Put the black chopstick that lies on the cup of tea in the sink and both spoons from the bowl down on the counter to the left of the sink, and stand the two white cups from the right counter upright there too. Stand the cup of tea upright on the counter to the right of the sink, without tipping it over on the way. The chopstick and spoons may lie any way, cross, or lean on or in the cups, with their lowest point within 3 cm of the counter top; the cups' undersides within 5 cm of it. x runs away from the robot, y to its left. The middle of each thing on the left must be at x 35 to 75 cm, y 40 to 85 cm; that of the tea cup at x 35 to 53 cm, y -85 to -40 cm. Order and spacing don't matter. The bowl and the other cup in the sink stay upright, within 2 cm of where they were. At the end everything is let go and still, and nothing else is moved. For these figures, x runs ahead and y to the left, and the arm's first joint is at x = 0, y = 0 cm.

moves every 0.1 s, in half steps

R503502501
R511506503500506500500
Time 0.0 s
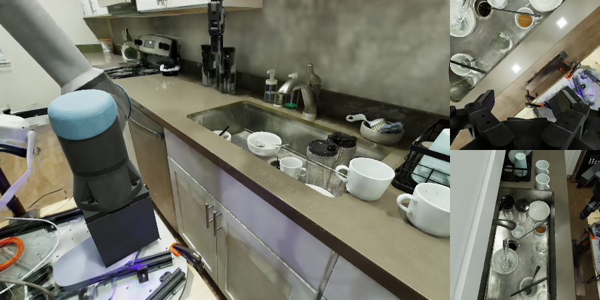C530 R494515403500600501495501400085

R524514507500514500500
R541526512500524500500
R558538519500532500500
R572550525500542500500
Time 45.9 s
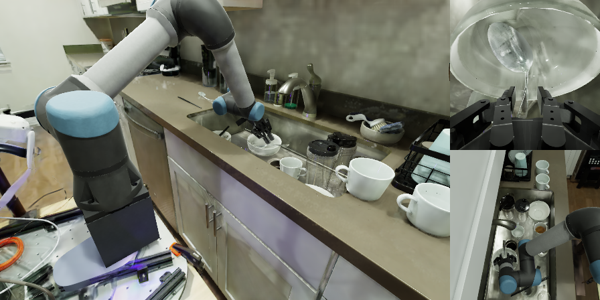C530 R552619478557574466559492580031

R517542489
R520538487
R516532487
R512524489
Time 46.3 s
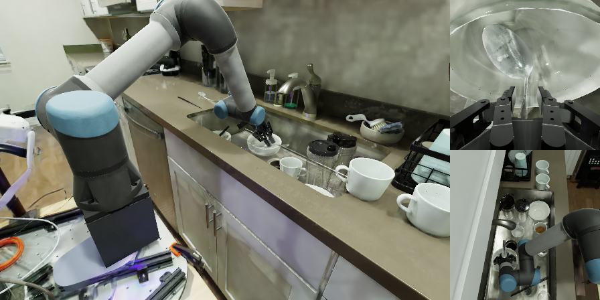C530 R554622478557574466559492581031

R509518491500500500470
R505514493500500500470
R503512494500500500470
R502510495
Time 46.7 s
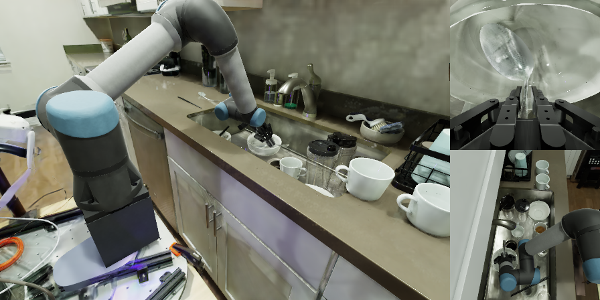C530 R555623477558574466558492581011

R502508495500500500486
R501506497498500501493
R499504498498500501493
R497502499499500503493
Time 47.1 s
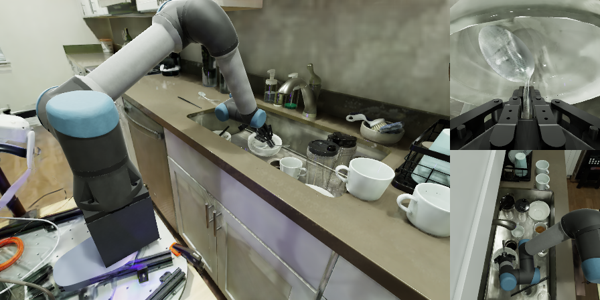C530 R555624477558574466558491581007

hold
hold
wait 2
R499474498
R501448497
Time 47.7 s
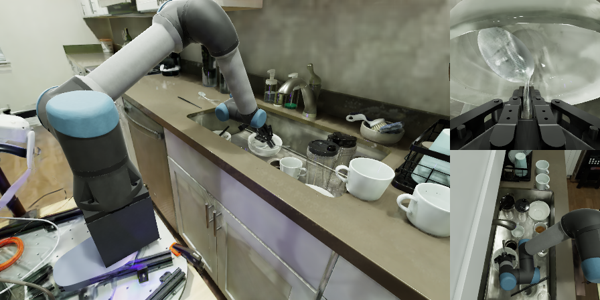C530 R555624476557575466559492581007

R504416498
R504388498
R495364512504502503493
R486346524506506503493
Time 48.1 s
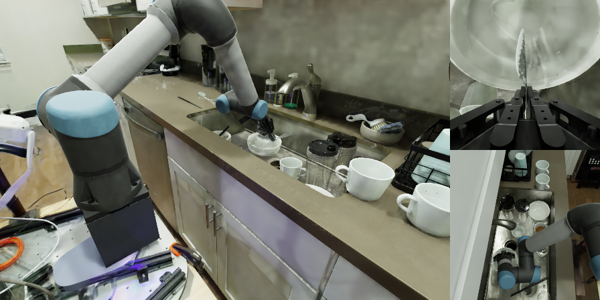C530 R556613476556575466559492581004

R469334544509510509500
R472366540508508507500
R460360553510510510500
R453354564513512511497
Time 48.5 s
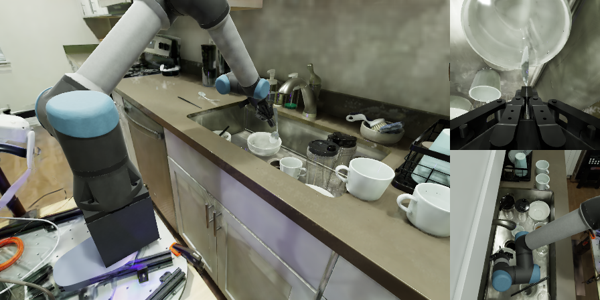C530 R553597481552578466562492578002

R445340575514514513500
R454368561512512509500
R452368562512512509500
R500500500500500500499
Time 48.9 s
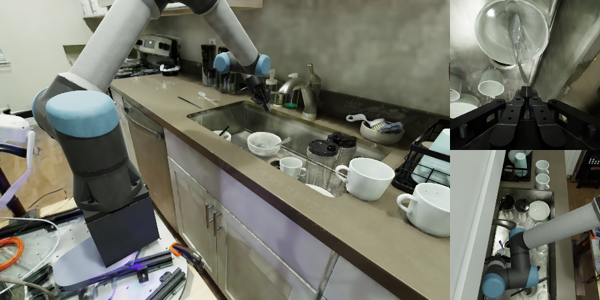C530 R548582488547582467567492574002

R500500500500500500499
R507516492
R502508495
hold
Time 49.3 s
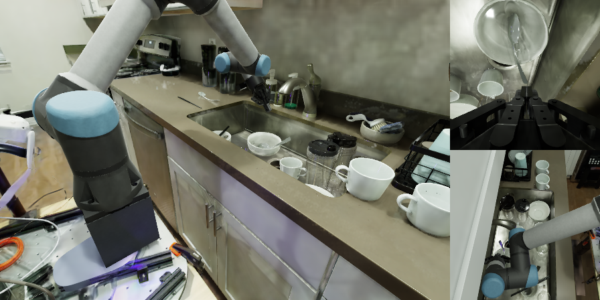C530 R548584488547582467566492574002

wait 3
R499506498500498500499
R503526494501492502499
R509558488501484502499
R515590478502474504499
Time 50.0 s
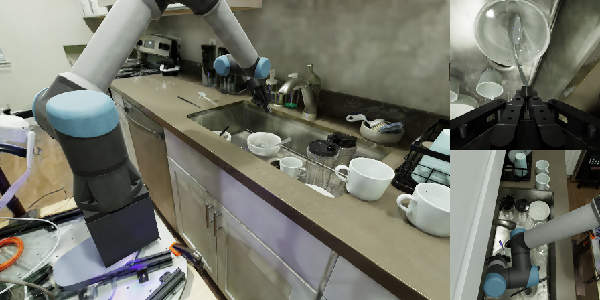C530 R548586487548582469564492576002

R518618470500464504499
R517634459500458504499
R513636452499454503499
R508626448498456501499
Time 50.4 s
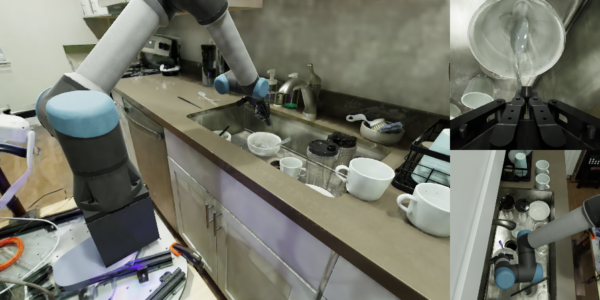C530 R550601483551583477551493586002

R503606451499460498499
R501580459499470498499
R499552473499480498499
R500532484500488500499
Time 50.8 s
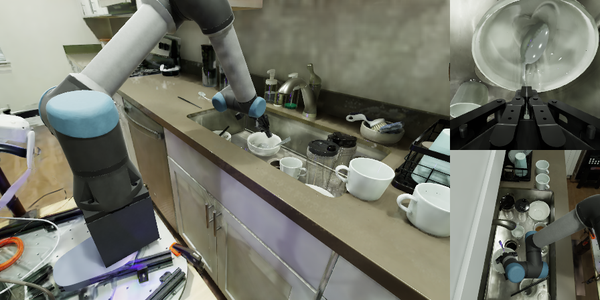C530 R551611478554583483539493592002

R500518491500494500499
R500510496
R501506497
hold
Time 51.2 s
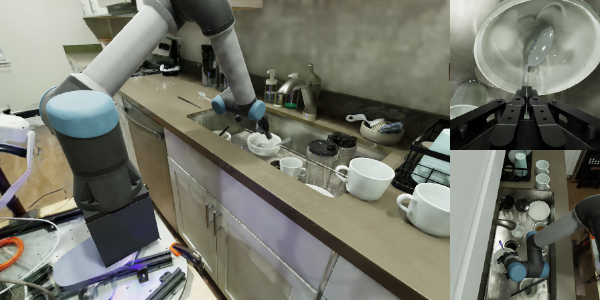C530 R551613477554583485537493593002

hold
hold
hold
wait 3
R501508502500500500514
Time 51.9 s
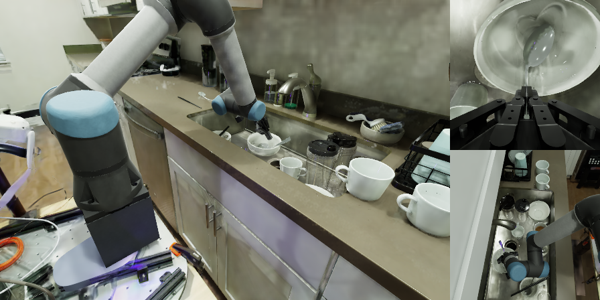C530 R551614477554583485537493593002

R503518501500500500506
R503526501500500500512
R505532502500500500512
R507536501500500500504
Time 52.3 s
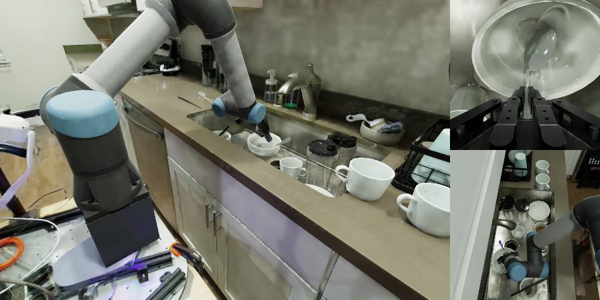C530 R551616477554583485537493593011

R509536500500500500510
R512536501500500500507
R515536499500500500506
R517534498
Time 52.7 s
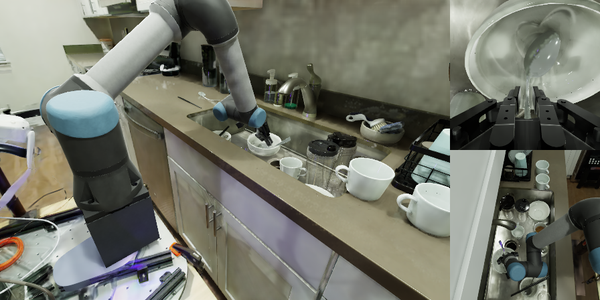C530 R552621476554583484537493593019

R521534498
R521530498
R521528498
R517520498
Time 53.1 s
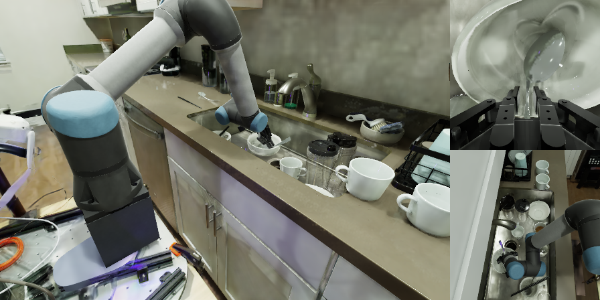C530 R554625476554583484537494593020

R511512499
R507506501501500497481
R504502500501500497481
R503500501502500499481
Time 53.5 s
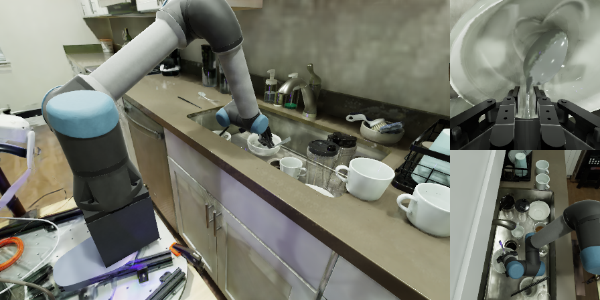C530 R555626476554583484537493593013

hold
R501500502500500500494
R501500502500500500494
R500500500500500500494
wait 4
R500476500
R502452499
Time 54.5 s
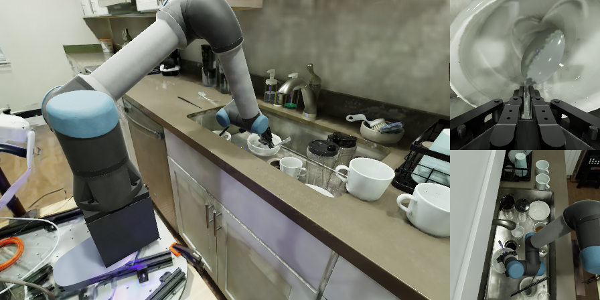C530 R555626476554583485537493593007

R504422498
R504398498
R490380507501502502494
R477368517503502505494
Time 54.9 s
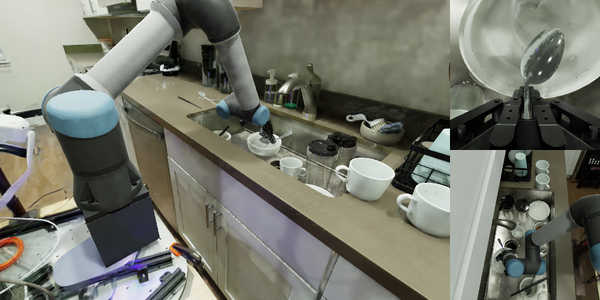C530 R555616476554583484537493593006

R448364535507506508494
R423364551509508513494
R403366564511510517494
R419396553509508513494
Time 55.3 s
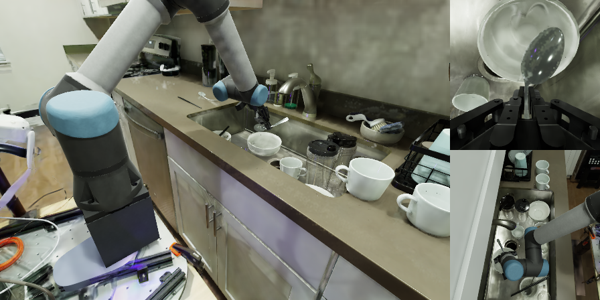C530 R548601480549586485540492591006

R411396555510510515494
R407394559510510515494
R397384567511512517494
R395382570511512517494
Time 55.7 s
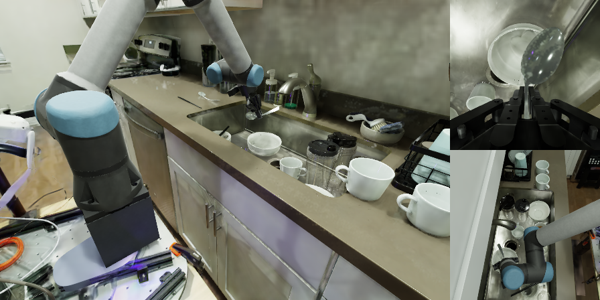C530 R537589487543589487545492589006

R397382569511512517494
R411398559509510513494
R426414549508508511494
R450438534506504506494
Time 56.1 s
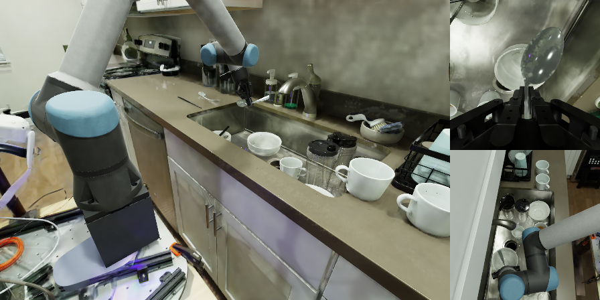C530 R527578494536592488550492586006

R468458522505502504494
R483472514
R489482508
R494486506
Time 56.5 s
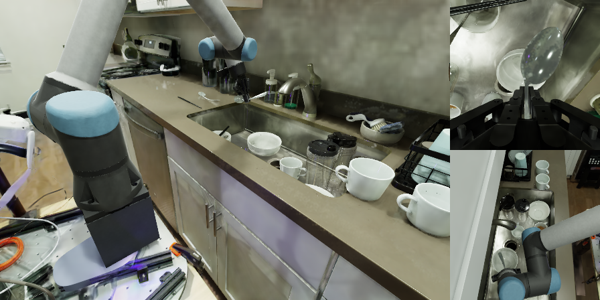C530 R524575495535593489550492586006

R496488505
R496490505
R497492504
R499496503
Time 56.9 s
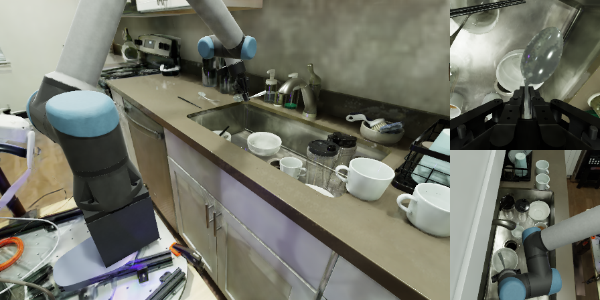C530 R523574496535593489550491586006

hold
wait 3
R487504514501502502494
R445510554507506508494
R385518607512510518494
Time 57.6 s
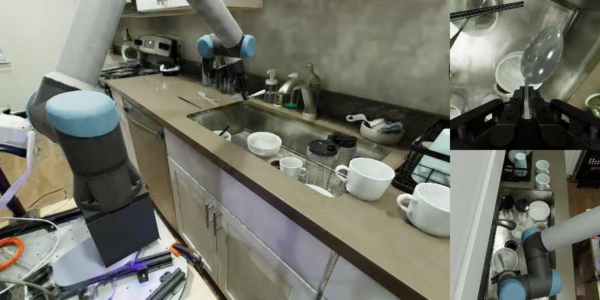C530 R521573499534593490551490585006

R312528661517516527494
R333528640514514526494
R281530659514520531494
R331524616509516525494
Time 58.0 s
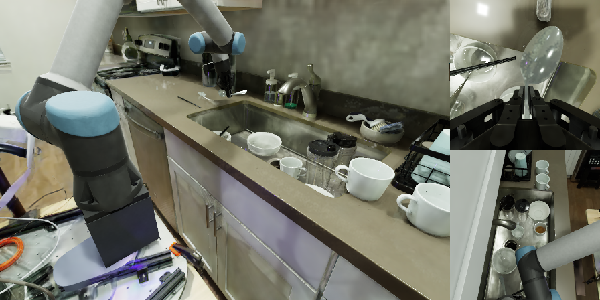C530 R500575517524597495557490581006

R285526627509520529494
R255524628506522533494
R299520599504518528494
R296520590501518527494
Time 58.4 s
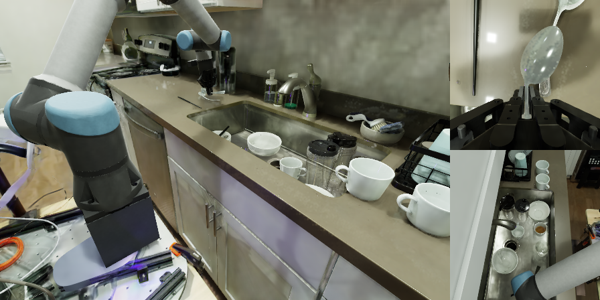C530 R475577532512599498565494576006

R335516564498514522494
R382514543499510514494
R425512525499506510494
R459512513498504505494
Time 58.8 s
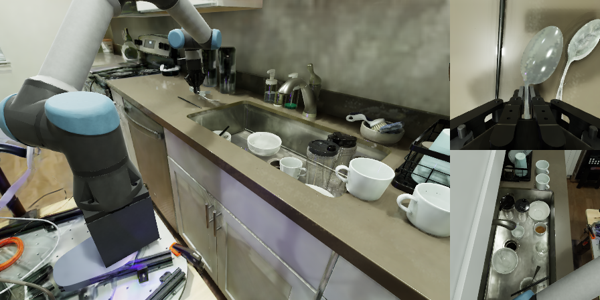C530 R460577538505600497568499573006

R480512504
R489512501
R495510498
R497510499
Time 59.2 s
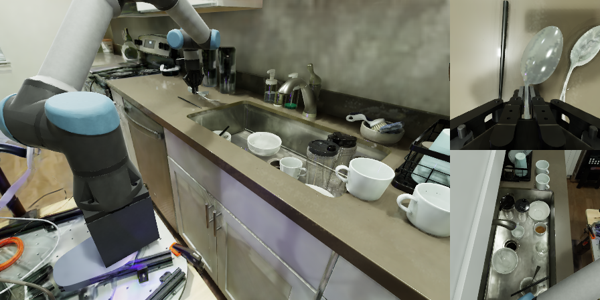C530 R457578538504600497569500572006

R499508498
R502504499
hold
hold
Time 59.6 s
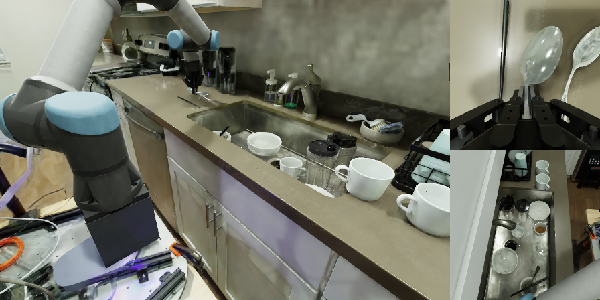C530 R457579538503600496569500572006

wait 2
R502508499
R502518499
R502528499
R502536499
R502540499
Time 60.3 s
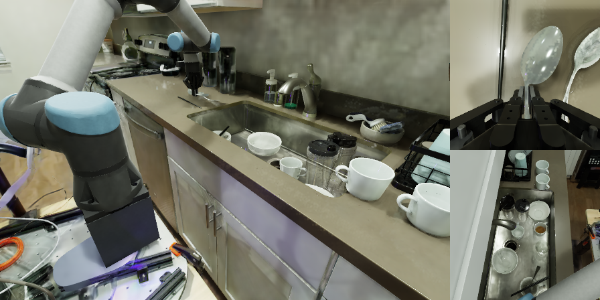C530 R457581538503600497569500572006

R502540499
R502530499
R502522499
R501514497500500500516
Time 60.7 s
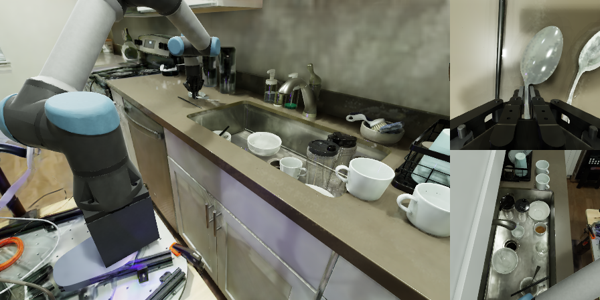C530 R457585539503600497569500572006

R501508497500500500516
R501506497500500500516
R501504497500500500516
hold
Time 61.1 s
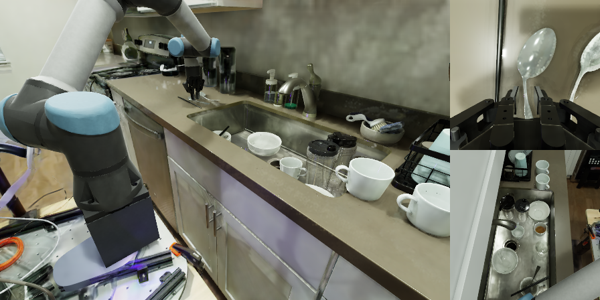C530 R457586538503600497569500573022

hold
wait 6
R500474500
R501448497
R507420471
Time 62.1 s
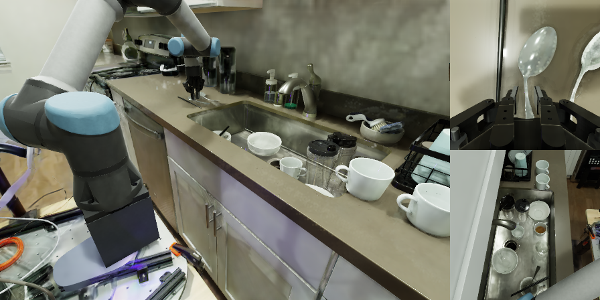C530 R457584538503600496569500572022

R514396445
R522388411502498499500
R529386385
R533388367502496499500
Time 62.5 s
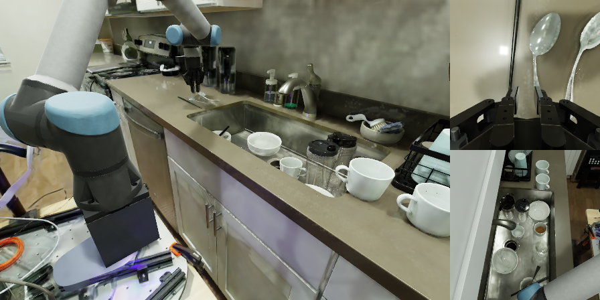C530 R460572529503600496569500573022

R526414393
R527416386504496500500
R529414382504496500506
R532408369504496500506
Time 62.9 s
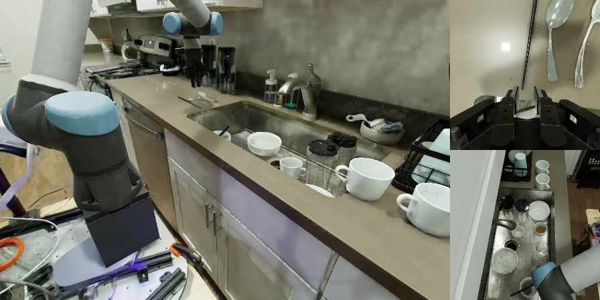C530 R463563516503600497568500574022

R533400359504496500507
R534398352504496498507
R526420384
R525420382502496499500
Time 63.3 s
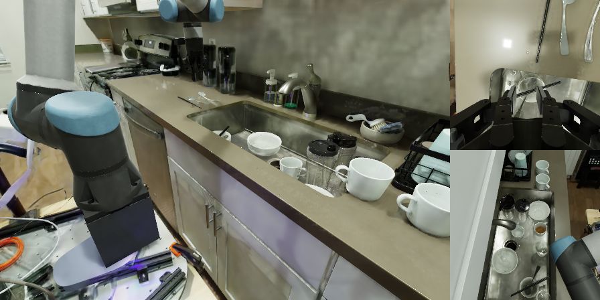C530 R467551498504600498566499575029

R526418379
R531410367503496501500
R532402358
R533400350504496500500
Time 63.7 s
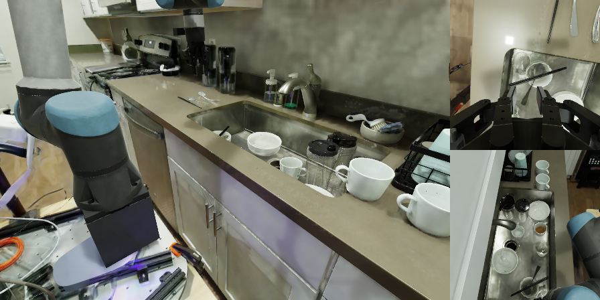C530 R471541483504600499565498576029

R524422385
R525422382502496499500
R526420379502496499506
R528412367502496499506
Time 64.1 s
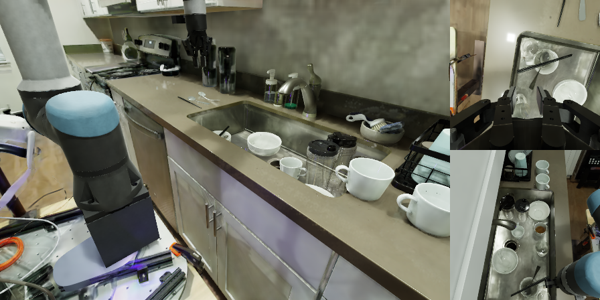C530 R475531468504600500564497577029

R529410364502496499507
R530412366502496499506
R522424386
R518438406
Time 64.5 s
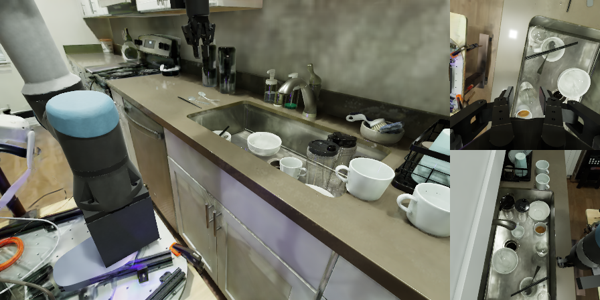C530 R478521453504600501563497578036

R511458437
R506474460
R502484478
R499492489
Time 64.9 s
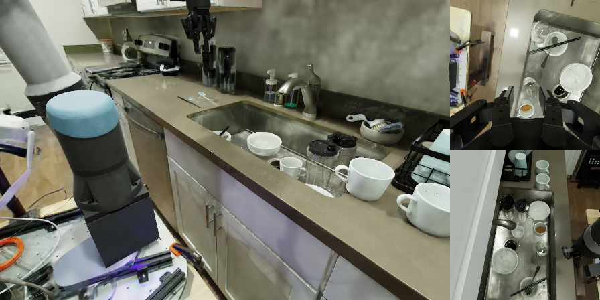C530 R480517447504600501562497578036

R499494494
R498496496
hold
hold
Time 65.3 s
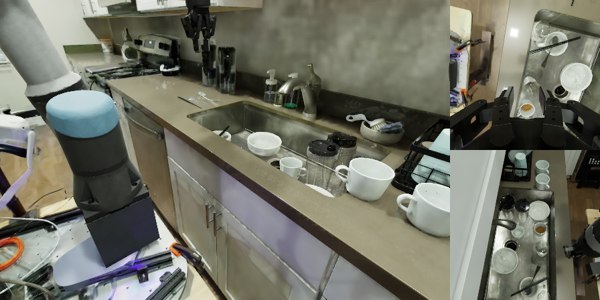C530 R480517446504600501562497578036

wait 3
R508502502501498502500
R532506501
R572510498
R621516492501496502500
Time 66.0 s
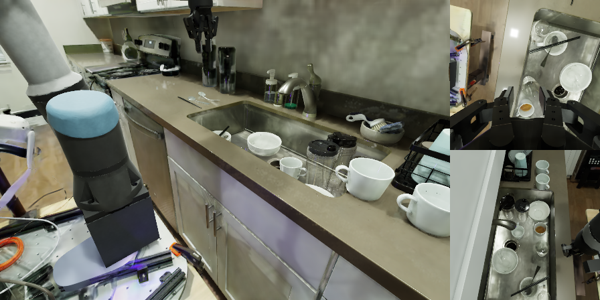C530 R483517446503600501562497579036

R673522479
R724530461503494501500
R767540435504494503500
R718534441503494501500
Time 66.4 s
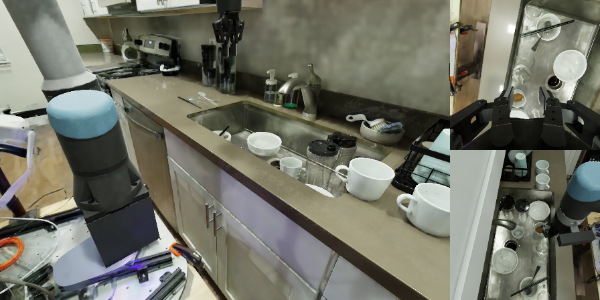C530 R507521442503600502560497580036

R743542412504494503500
R766554375504494503500
R717546392503494501500
R744558350503494501500
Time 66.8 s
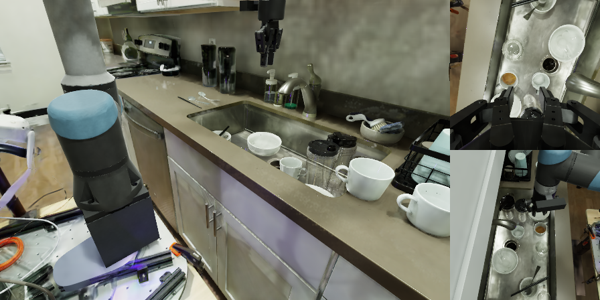C530 R535526430501600503558496581036

R679544381
R708560333504494500500
R656546368
R687564313504494498500
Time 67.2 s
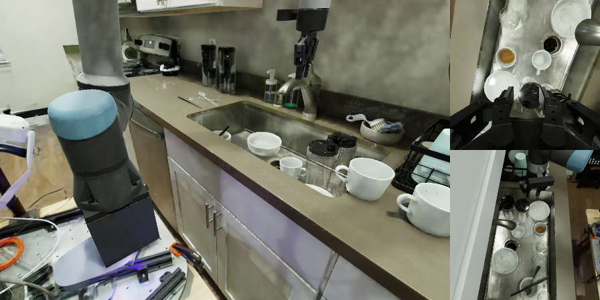C530 R558532413501600505556495582036

R642550351
R668568293504494498500
R627554339
R645570283504496498500
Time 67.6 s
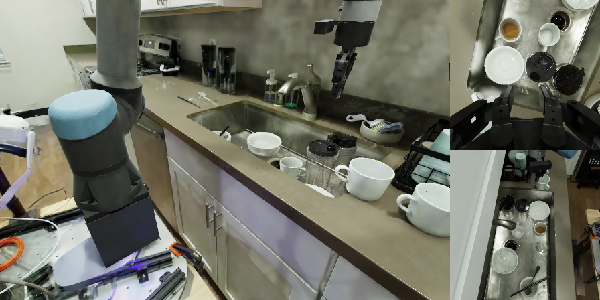C530 R574538395501600506555494584036

R608556330
R618572277503496496500
R588556325
R593570281503496496500
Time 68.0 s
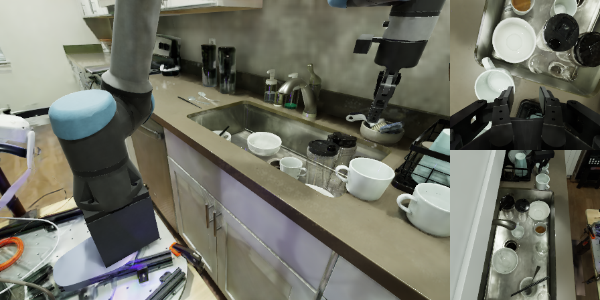C530 R589547369502600507553493584036

R586580251503496496500
R567566296
R559572282503496496500
R546570291503496496500
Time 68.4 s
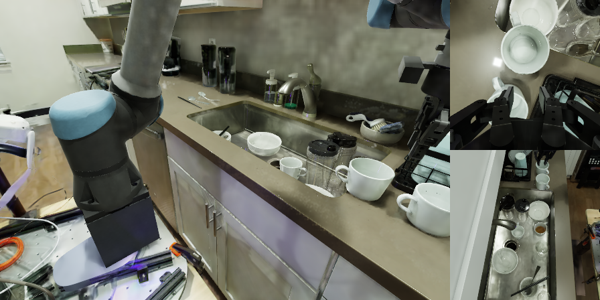C530 R598555343503600508552491585036

R536564306
R525552341
R516536391
R510524433
